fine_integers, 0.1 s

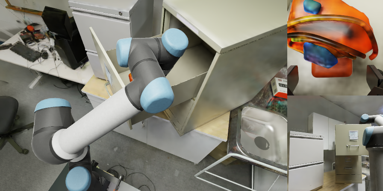R 435 -184 565, 11 31 -94, 95 -30 1, 80. Camera 24 -355 1105, 53 25 -81, 42 -91 -1
43537,-18446,56546,-23560,-17264,-4136,7964

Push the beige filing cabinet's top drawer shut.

42951,-19819,64563,-24126,-20104,-3029,7554
